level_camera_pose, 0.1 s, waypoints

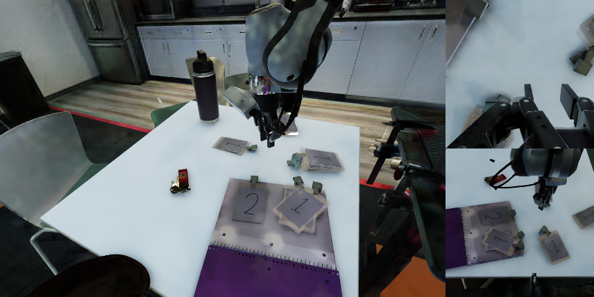R 106 393 538, 6 100 0, -37 2 93, 36. Camera 467, -5 61 79, 100 7 0
R526598384506600500463502593036

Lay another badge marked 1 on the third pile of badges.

R541593365505600505423500564036
